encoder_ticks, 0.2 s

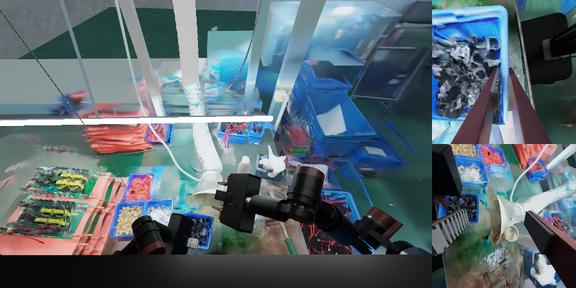R joints 133 -86 -139 -116 30 95 -14, 346 -12 264, 45 49 -75, 90 -24 38, 70. L joints -72 -94 148 -113 6 91 48, 237 88 61, 1 -33 -94, -98 19 -7, 7. Torso joints 661. Base. Camera 109 -3 817, 64 0 -77, 0 -100 0
3561,1069,468,731,2392,3131,1887,70,1226,973,3733,758,2121,3084,2600,7,661,0,0,2048

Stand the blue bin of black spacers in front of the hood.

3561,1069,468,731,2392,3131,1887,70,1237,962,3721,762,2127,3083,2615,30,661,0,0,2048
